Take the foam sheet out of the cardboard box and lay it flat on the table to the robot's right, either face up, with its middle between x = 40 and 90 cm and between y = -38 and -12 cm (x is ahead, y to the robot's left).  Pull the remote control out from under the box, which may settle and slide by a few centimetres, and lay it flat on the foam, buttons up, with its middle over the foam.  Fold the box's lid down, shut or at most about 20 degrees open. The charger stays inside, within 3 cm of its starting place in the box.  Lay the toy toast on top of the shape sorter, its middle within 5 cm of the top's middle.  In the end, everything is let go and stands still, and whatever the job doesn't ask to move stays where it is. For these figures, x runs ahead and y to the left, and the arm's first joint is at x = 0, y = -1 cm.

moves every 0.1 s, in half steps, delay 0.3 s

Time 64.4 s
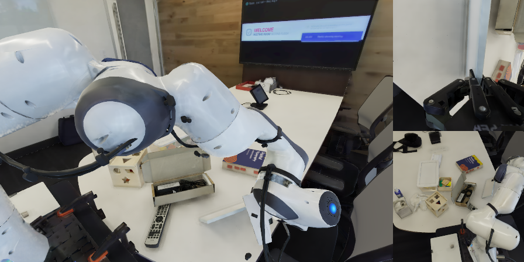C527 R548644381474570566475429566008e473521325

R497522500498500499540
R498532499498500499540
R500540497498500499540
R506542492500500497540
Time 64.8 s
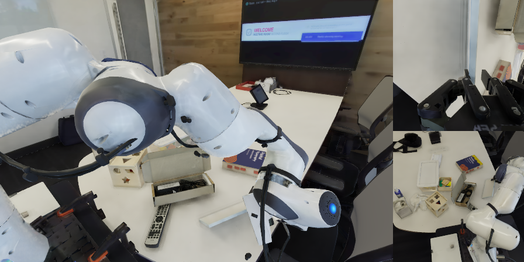C527 R547645381474570566475429566032e473521325

R513540487500500497532
R520530478501500496523
R525522472501500496514
R529512461501500496505
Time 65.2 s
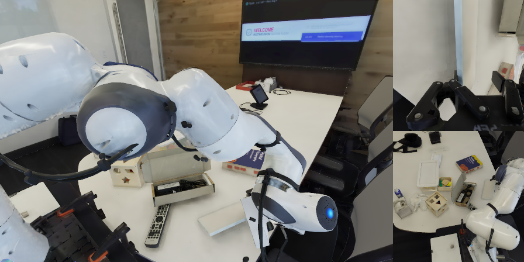C527 R546648380473570566476429566069e474523325

R528504456
R524468455498488490500
R517436457494478485500
R486420466489468478493
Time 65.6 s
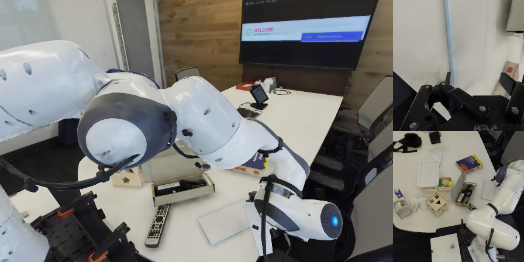C527 R548650376474571565476430567088e474526324

R455412473485462475493
R416432486483462476495
R393456493483464476500
R380476495485468477500
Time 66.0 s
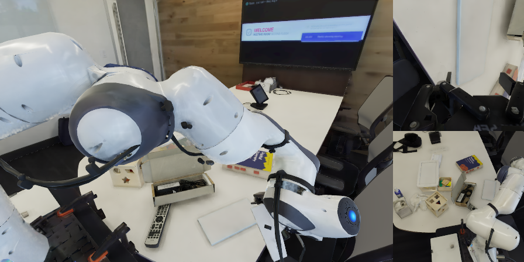C527 R551644369473575560465434567083e473521323

R374488493484470479500
R375488489484470479500
R378486489485470477500
R412484488490478481500
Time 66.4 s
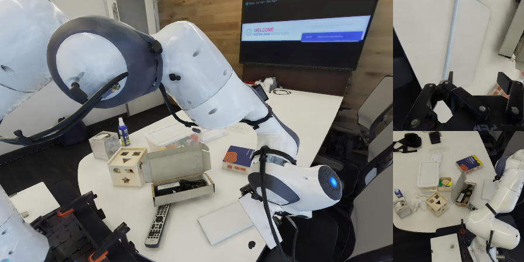C527 R539638369471582550448443564080e470504327

R412482488490478481500
R411482489490476481500
R401484492486472479500
R421484495491478482500
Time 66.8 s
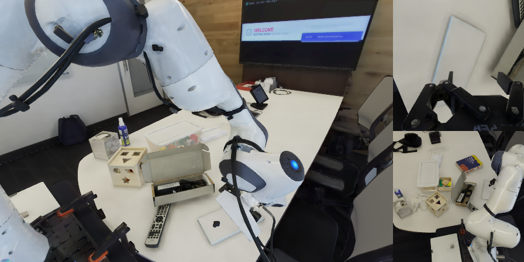C527 R524638370472587541437451560080e464493332

R419482499490478481500
R414482498490476481500
R404482497489472478500
R424482498491478482500
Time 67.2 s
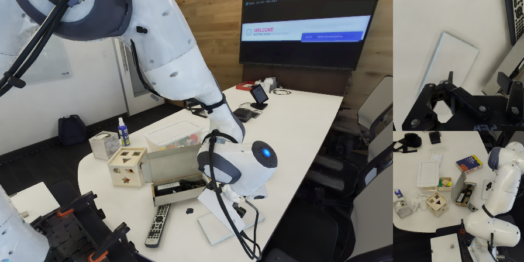C527 R513637369473591533428459556080e459485335

R423480499491476482500
R419480499491474480500
R409480498489472478500
R427482498491478482500
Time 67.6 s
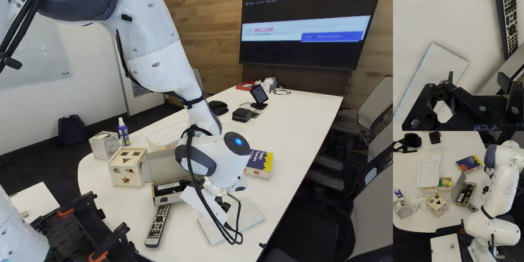C527 R501637369476594526420466550080e453479338

R424480498491476482500
R423480497491474480500
R412480498489470478500
R432480499493476484500
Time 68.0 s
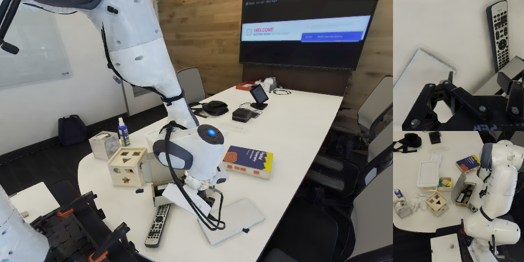C527 R489636370480596518414474543080e448474340

R429484502492476481500
R428486500491474480500
R419492501489472478500
R428508506491472480500
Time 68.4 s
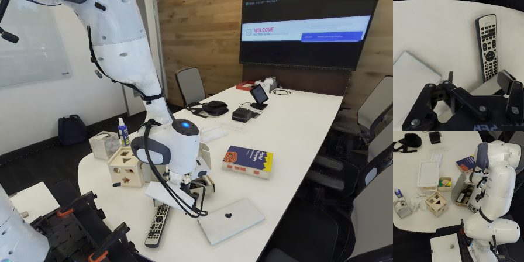C527 R478636370485598512408482534080e442471344

R444518511492476481500
R463526511493480484500
R478532508493486487500
R485534509494488488500
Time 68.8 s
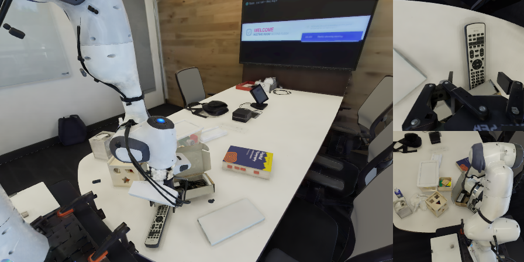C527 R466637371491599505403490523080e438470348

R492528507498492490500
R498524509499494492500
R502522510499496492500
R507522511501496493500
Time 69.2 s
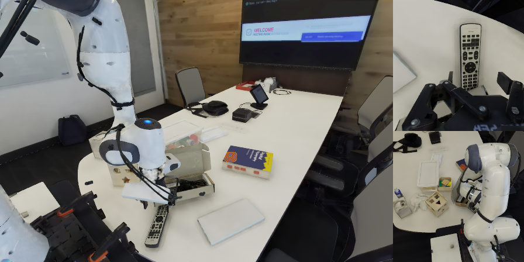C527 R461641372496600501401495516080e438473352

R509524515501496493500
R507524516499494494500
R507522516499494494500
R507516513499496494500
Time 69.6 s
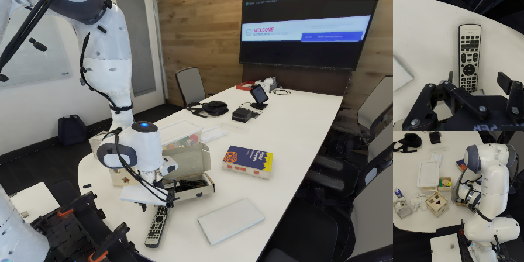C527 R460643372497600500401497515080e439475354

R510512510501496493500
R512508507501496493500
R511506506501498493500
R509506508501498496500
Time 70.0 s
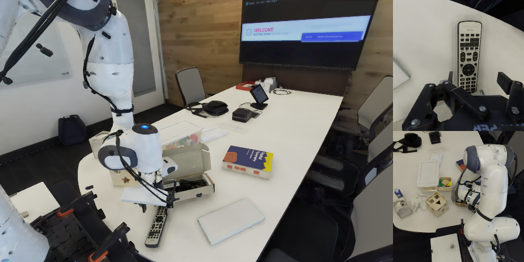C527 R460645373497600500401497513080e440477356

R509504508
R507504508
R503504505
R502502504
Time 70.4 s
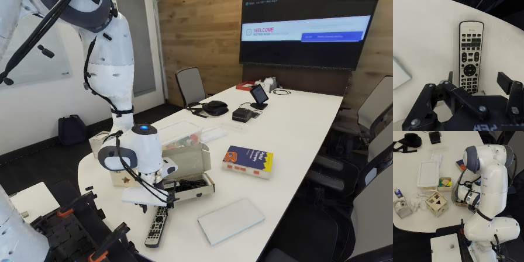C527 R460646373498600500401498513080e440478356

hold
hold
hold
hold
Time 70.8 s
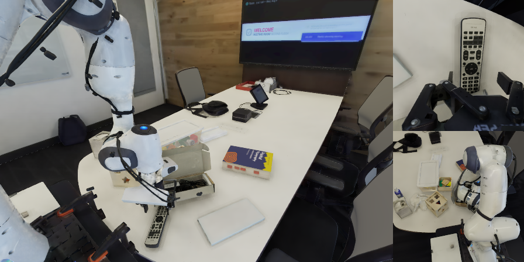C527 R461646374500600500401500513080e441479357

hold
R501524498
R501550498
R501562498
R501570498
R503558500
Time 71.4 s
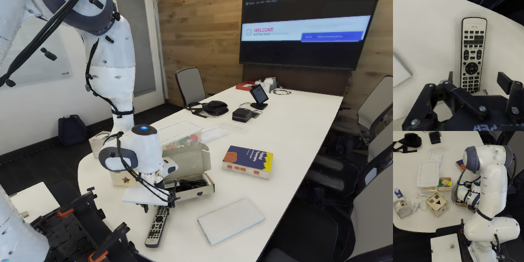C527 R461647374500600500401500512080e442480357

R503544503
R503526505
R503514505
R503506505
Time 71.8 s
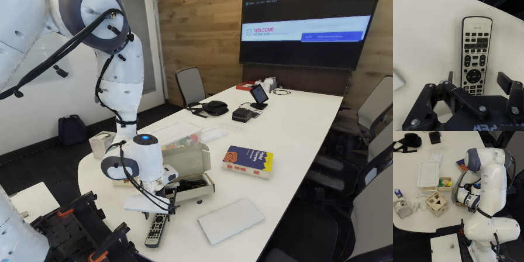C527 R461655373500600499401500512080e447487359

R502502504
R502502504503498500460
R500502503501498498460
R500502500500500500460
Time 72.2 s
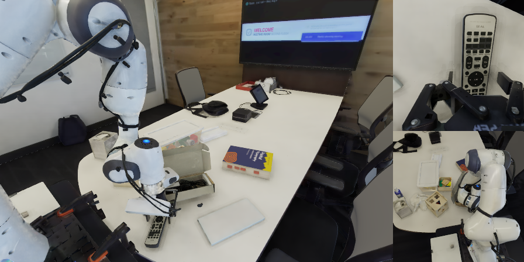C527 R461658374500600499401500513080e448490359

R498502499500500500460
R498500499500500500460
R500498500500500500460
R498494499500500500460
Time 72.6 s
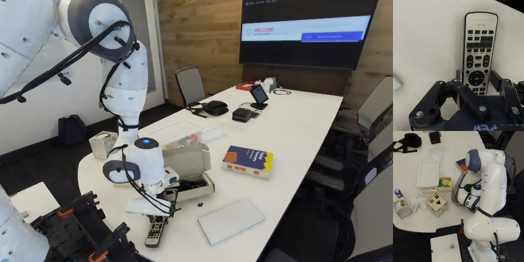C527 R461658374500600500401500512054e449491359

R498494499500500500460
R498494499
R498494499
R498494499
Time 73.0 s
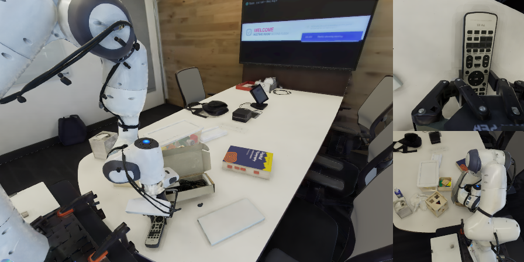C527 R461658374500600500401500512049e449491358

R498494499
R496490473
R493488448
R489488419
R487488402
R495476401499506502490
R505464411500510500490
R536440427497524500490
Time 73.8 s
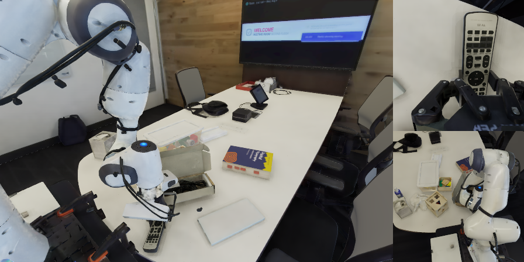C527 R461657368501600500401501512049e452491354

R567416423494536501490
R585420433493542502490
R500500500500500500490
R500500500500500500490
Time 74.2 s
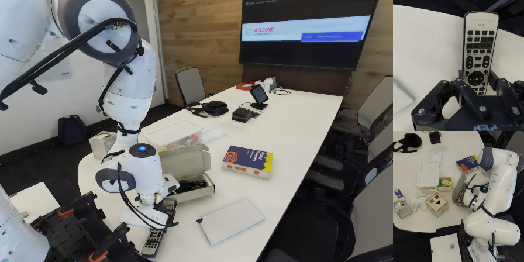C527 R463655364501600503402500519049e457490346

R481508508502494501490
R481508505
R487506503
R490506502
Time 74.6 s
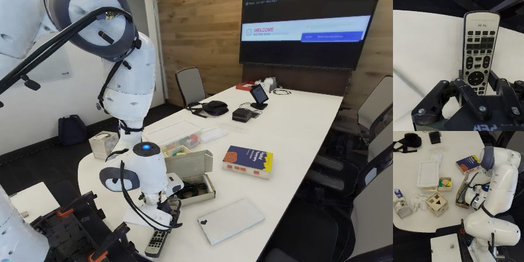C527 R466654363502600504402501522049e456488344

R492504501
R492504501
R492504501
R494504501
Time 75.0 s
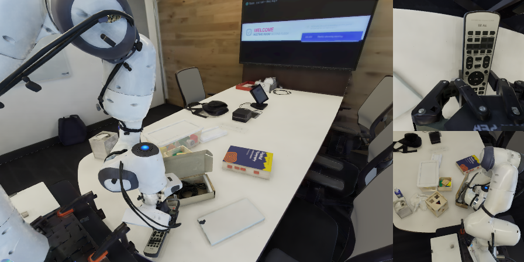C527 R466654363501600504402500521049e457488344

R496504499
hold
hold
hold
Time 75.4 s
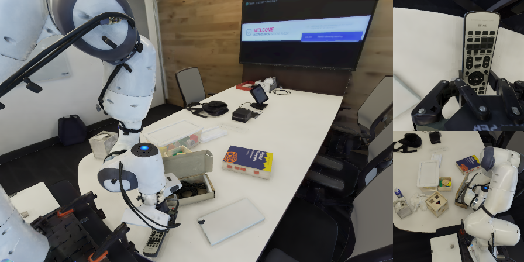C527 R465655364501600504402500521049e457489345

hold
Re499500502
R500500500e499500502
Re500500500
Re500500500
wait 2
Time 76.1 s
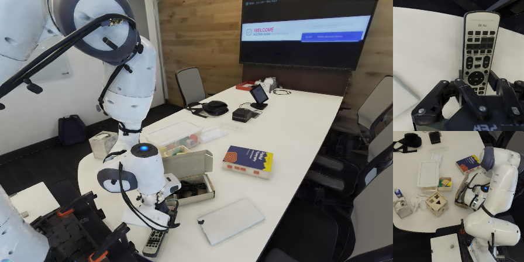C527 R464655364501600504402500521049e457489345

hold
hold
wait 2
R504500501
R504500501
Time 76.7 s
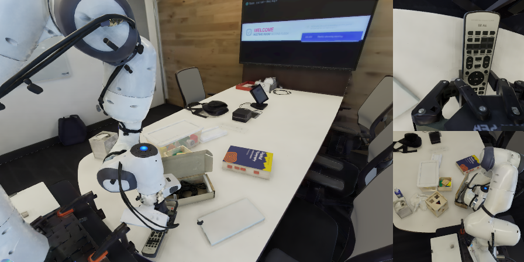C527 R464655364501600504402500522049e457489345

R504500501
hold
hold
hold
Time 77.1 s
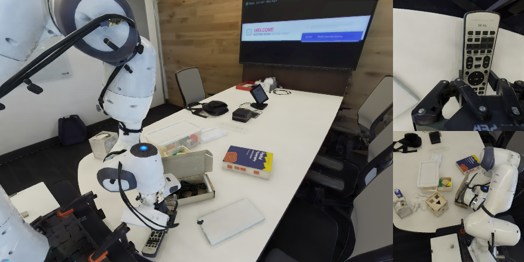C527 R464655364501600504402500521049e457489345

R520488501500506500490
R538478500500512500490
R562464499502520501490
R577452501502526501490
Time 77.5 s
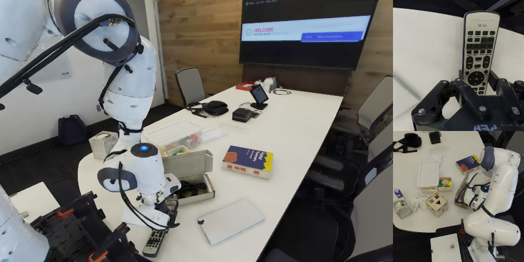C527 R465655364501600504402500521049e457489344

R589450505502532501490
R591452515502536501490
R572462520502532501490
R570470528502534501490
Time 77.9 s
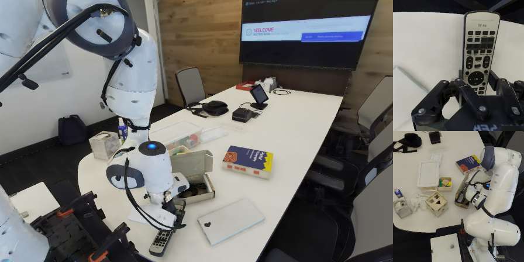C527 R473652363503600504405501530049e456487344

R572478532502538501490
R571482530502538501490
R580482531503540500490
R584482532503542500490
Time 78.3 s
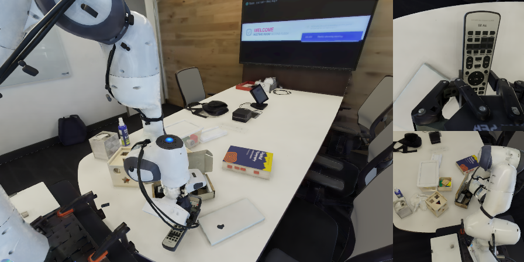C527 R486648364504600505411502545049e453483345

R579486530503540500490
R583490531502540501490
R584494532502542501490
R581496530502540501490
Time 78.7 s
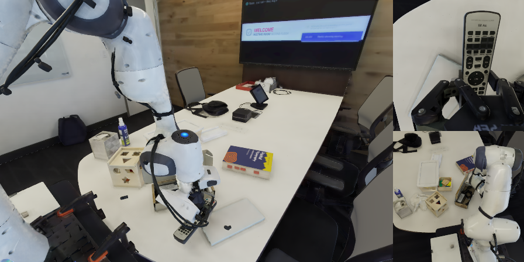C527 R499646367506600505421502561049e450483349

R586496531502542501490
R588496531502542501490
R583496528500540500490
R580508529500538500490
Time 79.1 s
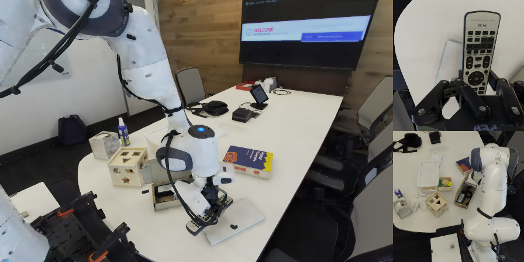C527 R511644370508600506434501575049e449485354

R571520530500534500490
R554522526500526500490
R536534519499518502490
R520538514499512502490
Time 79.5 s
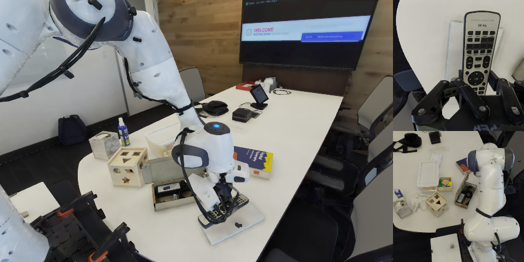C527 R523643373510599506449500586049e449490357

R513538513499508502490
R508532512499506502490
R508524512
R507520513
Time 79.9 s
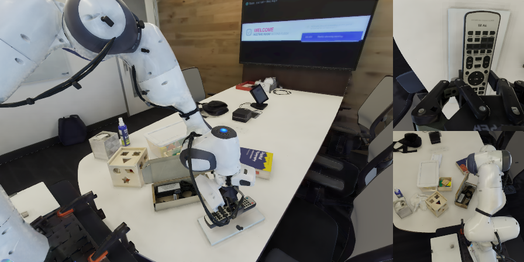C527 R528648374511599505456500590049e451496359

R507518513
R507518513
R506518515
R506514515
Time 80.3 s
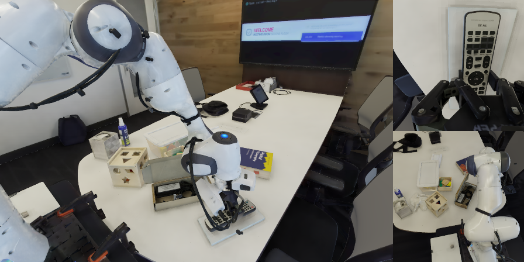C527 R529652374510599505456500590049e453500361

R506508515
R507502513
R506500512
R506498512
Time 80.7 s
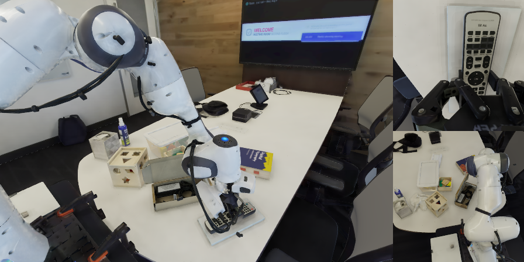C527 R529655374510599504456500590049e453502361

R504498511
R502500507
hold
hold
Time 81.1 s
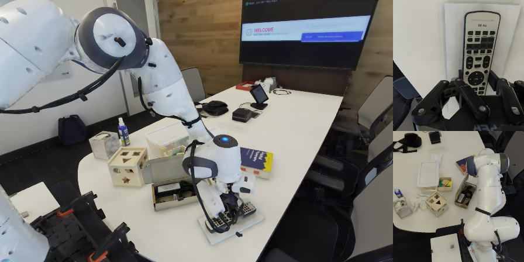C527 R529655375510599505457500590049e453503361

hold
hold
hold
hold
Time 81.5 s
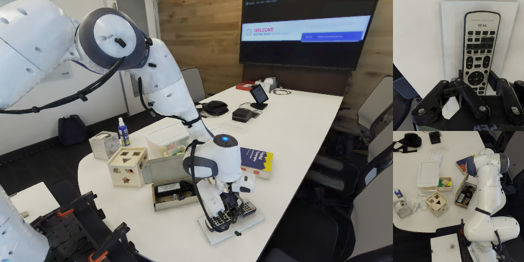C527 R529655376510599505459499591049e453503361

R500498500498500499517
R500498500500500500517
R498498499500500500517
R498500499500500500511
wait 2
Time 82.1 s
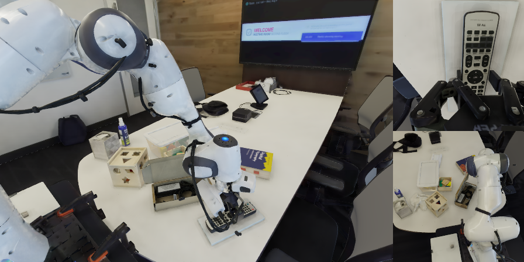C527 R530655376510599505458500591059e453503361

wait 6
R496468499
R496436499
R480394509499502502500
R462358518499504504500
R426348538498506509500
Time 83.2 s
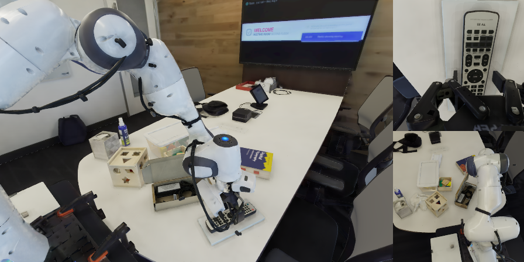C527 R530654376511599505458500591066e453501361

R425384532498506509500
R406394537498508512500
R393402537497510513460
R385394543496512515460
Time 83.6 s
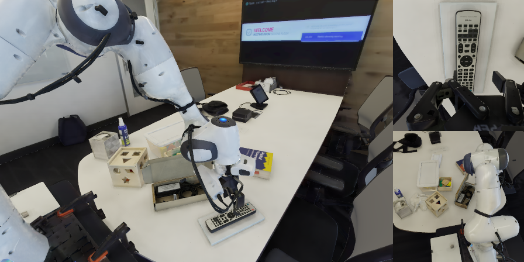C527 R528639380512599505460501591066e446491362

R379382551496514515460
R375376556497514513460
R374378560497514513460
R374382563497514513466
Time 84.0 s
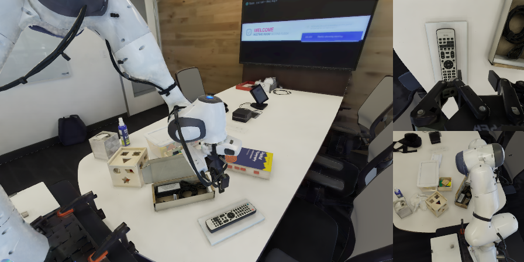C527 R516626388508600503463501593048e433479364

R393406565498512512476
R410430566500510510486
R427448564500508510495
R450466542499506507500
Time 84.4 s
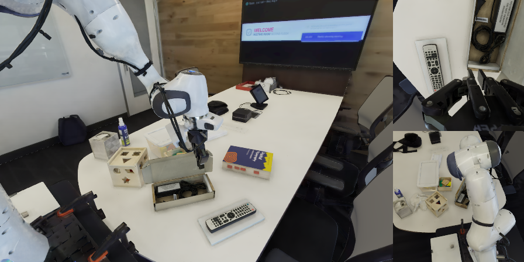C527 R500610400505600500469501595010e419469362

R464476551498504506500
R471482564498502506500
R470484581
R478490572
